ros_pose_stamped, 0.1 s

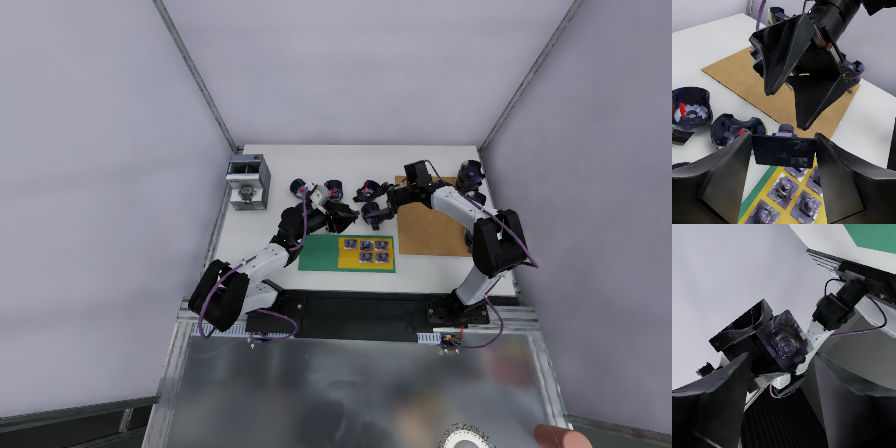R 288 -1 203, -3 90 -44, -69 -34 -64, 53. L 263 58 220, 53 -85 6, -83 -50 27, 50. Camera -182 57 966, 47 5 -88, 4 -100 -3
right_pose: {position: {x: 0.2885, y: -0.0010, z: 0.2028}, orientation: {x: -0.791, y: 0.306, z: 0.209, w: 0.488}}
right_gripper: {position: 0.0525}
left_pose: {position: {x: 0.2635, y: 0.0584, z: 0.2204}, orientation: {x: 0.640, y: -0.249, z: 0.582, w: 0.435}}
left_gripper: {position: 0.0505}

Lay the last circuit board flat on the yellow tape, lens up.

right_pose: {position: {x: 0.2885, y: -0.0009, z: 0.2028}, orientation: {x: -0.791, y: 0.306, z: 0.208, w: 0.488}}
right_gripper: {position: 0.0534}
left_pose: {position: {x: 0.2607, y: 0.0572, z: 0.2215}, orientation: {x: 0.636, y: -0.252, z: 0.582, w: 0.439}}
left_gripper: {position: 0.0388}
